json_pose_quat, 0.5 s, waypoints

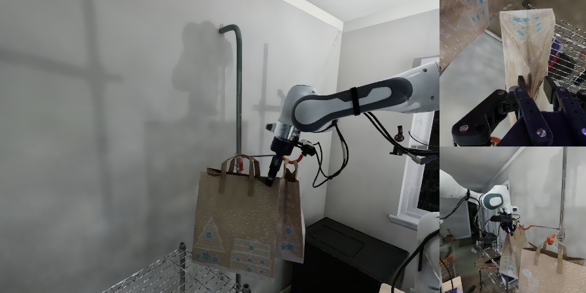R 471 -8 345, 24 10 -97, -42 91 -1, 31. Camera 79 658 605, 69 -70 -17, -71 -70 1
{"arm": {"position": [0.471, -0.008, 0.345], "rotation": [0.130, -0.214, 0.968, 0.025], "gripper": 0.031}}

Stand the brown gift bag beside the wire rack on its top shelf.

{"arm": {"position": [0.447, 0.016, 0.351], "rotation": [0.121, -0.216, 0.969, 0.026], "gripper": 0.000}}
